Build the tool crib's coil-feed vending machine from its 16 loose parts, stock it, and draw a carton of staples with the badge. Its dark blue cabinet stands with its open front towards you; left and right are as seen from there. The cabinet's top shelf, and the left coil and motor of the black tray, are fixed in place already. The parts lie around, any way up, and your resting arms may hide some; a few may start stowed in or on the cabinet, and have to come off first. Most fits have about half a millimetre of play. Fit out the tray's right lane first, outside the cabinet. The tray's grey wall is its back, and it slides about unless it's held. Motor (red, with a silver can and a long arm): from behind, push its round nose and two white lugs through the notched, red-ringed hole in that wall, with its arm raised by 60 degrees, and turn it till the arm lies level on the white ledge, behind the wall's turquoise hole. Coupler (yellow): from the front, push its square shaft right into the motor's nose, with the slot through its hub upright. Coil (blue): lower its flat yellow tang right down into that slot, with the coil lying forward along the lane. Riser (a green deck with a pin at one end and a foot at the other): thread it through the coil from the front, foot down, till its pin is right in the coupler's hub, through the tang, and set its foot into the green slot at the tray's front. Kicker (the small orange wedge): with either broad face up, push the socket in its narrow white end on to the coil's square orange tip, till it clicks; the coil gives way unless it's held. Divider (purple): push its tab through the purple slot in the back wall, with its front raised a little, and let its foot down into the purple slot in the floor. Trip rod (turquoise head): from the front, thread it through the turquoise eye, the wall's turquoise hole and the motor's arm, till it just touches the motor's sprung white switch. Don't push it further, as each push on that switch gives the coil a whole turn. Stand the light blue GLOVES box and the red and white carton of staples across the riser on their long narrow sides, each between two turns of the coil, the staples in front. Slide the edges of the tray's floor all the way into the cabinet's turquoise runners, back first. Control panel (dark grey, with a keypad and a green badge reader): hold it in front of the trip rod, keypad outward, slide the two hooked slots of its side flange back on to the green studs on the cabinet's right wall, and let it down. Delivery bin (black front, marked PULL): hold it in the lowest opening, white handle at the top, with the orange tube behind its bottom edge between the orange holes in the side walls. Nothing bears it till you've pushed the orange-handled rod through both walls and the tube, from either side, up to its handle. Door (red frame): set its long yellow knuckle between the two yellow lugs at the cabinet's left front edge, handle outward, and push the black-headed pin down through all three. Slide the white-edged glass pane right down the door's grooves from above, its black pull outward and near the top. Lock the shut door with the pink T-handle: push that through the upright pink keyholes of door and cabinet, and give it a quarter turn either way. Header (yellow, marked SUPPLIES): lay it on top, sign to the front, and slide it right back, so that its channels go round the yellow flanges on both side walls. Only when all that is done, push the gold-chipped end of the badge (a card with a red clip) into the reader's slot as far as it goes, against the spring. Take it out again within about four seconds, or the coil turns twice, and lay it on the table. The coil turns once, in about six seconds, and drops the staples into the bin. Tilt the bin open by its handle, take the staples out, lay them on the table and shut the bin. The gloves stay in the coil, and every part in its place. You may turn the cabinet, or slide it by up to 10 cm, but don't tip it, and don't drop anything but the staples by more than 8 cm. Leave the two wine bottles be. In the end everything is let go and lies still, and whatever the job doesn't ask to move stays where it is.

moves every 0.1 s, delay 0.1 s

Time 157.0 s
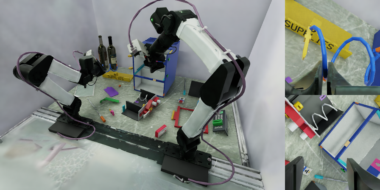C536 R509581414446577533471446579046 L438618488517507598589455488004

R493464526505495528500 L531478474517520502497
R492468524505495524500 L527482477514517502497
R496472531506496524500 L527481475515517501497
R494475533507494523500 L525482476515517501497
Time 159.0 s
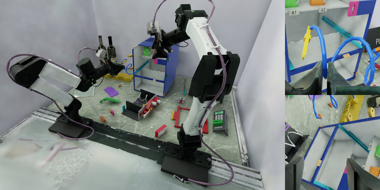C536 R511571431419549534495437577046 L475599457582471550550494414004

R501503500 L524474470517518499497
R501502500 L525474467518519499497
L522478472515517500497
L524477469517518500497
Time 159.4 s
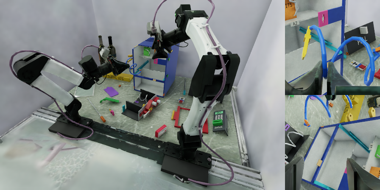C536 R511571431420549534494437577046 L482594450589468532535505407004

L525478468517519500497
L522484472514516500497
L521485472514517501497
L518487474514516501497
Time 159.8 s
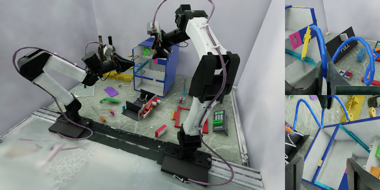C536 R511571431420549534494437578046 L490588443593467513520517403004

L520486473514516501497
L516492479510513501497
L513498481508511502497
L511500484507510503497
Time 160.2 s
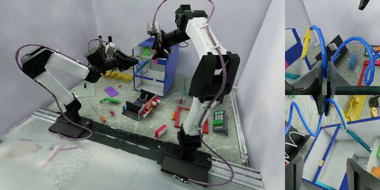C536 R511572430420549534494438578046 L494583437594466498508528404004

L512499484506509503497
L511498486506509502497
L510501487505508502497
L509502489504507502497
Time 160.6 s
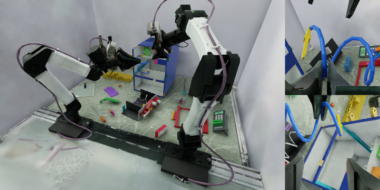C536 R511572430420549534494438578046 L497581434594468490501533406004

L509502489504507502497
L509500488504507502497
L507501491503506502497
L505503492502505501497
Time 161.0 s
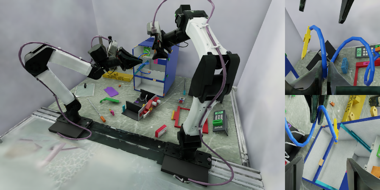C536 R512572431420549534494438578046 L499581432594469484496536407004

L503505494501503501497
L503505495501503501497
L502504496
L502504496
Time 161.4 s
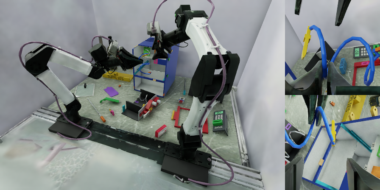C536 R512572431420549534494438578046 L500581432594470482494537407004

L502503497
L501501497
L500499498
L499498499
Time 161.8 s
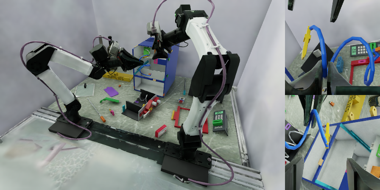C536 R512572431420549534494437578046 L500582431594471481492537407004

L499497500
L499498500
L500498500
hold
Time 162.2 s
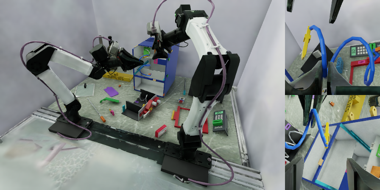C536 R512572431420549534494437578046 L500582431594471480492537408004

hold
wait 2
R496504504500501501500
R493507507500501502500
R494508508
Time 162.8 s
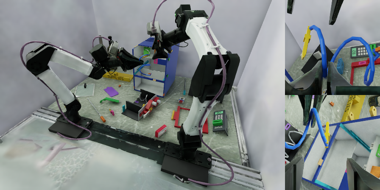C536 R512572431420549534495437577046 L500582430593470480492538408004

R491510506
R489509504
R488509504
R491507502
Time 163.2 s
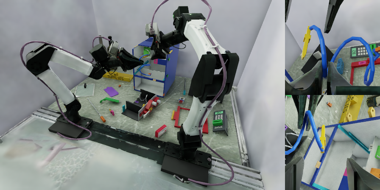C536 R510573433420548535495437577046 L500582430593470480492538408004

R493506502
R492507502
R491509502
R491508502
